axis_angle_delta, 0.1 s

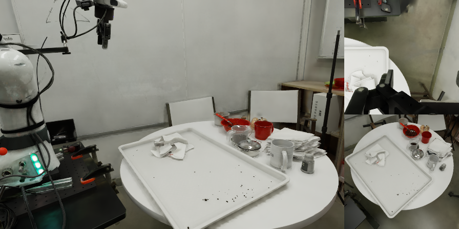R 341 190 513, -15 26 -96, 9 97 24, 88. Camera 47 -792 485, 51 81 -29, 83 -56 -7

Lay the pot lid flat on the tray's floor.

position: 0.9 -0.8 -0.6; rotation: -0.45 -0.66 -0.61 0.7; gripper: 4.8
